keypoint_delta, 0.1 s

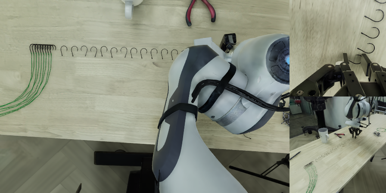R 198 735 -16, -1 100 -3, -11 3 99, 28. Camera 751, -2 99 -15, 100 2 0

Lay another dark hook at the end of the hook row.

R504501511500501534506498479
